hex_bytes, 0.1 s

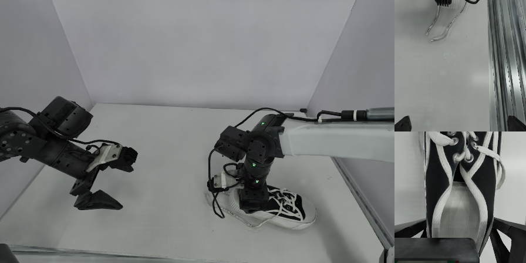R 146 498 297, 4 100 6, -6 6 -100, 76. L -170 401 266, 66 75 1, -1 2 -100, 92. Camera 594, 1 66 75, 100 -1 0

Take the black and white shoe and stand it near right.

7FA80183880080E7F59DD800800800800800800001
